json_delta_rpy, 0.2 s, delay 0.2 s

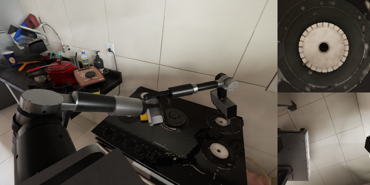R 463 -415 104, 4 1 -100, 1 -100 -1, 82. L 869 185 62, 34 -21 -91, -53 -85 0, 82. Base. Head 51 34. Camera 112 57 623, 52 64 -56, 78 -63 1

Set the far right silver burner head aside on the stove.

{"left": {"position": {"x": -0.9, "y": -0.1, "z": -3.6}, "rotation": {"roll": 0.0, "pitch": 0.2, "yaw": 0.0}}}
